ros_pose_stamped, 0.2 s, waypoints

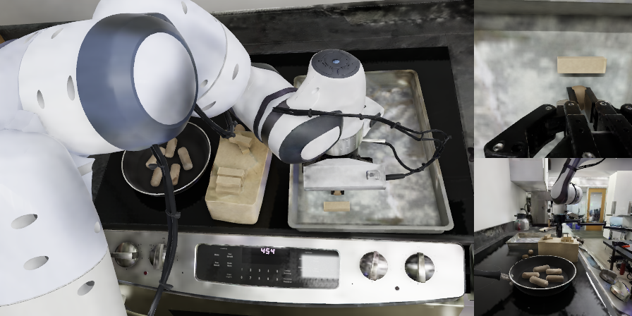R 520 -194 27, 0 0 -100, -5 100 0, 14. Camera -4 -208 872, 56 22 -80, 14 -98 -17
pose: {position: {x: 0.5197, y: -0.1936, z: 0.0274}, orientation: {x: -0.025, y: 1.000, z: 0.000, w: 0.002}}
gripper: {position: 0.0144}

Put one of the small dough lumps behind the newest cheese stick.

pose: {position: {x: 0.5196, y: -0.1925, z: 0.0347}, orientation: {x: -0.025, y: 1.000, z: -0.001, w: 0.001}}
gripper: {position: 0.0287}
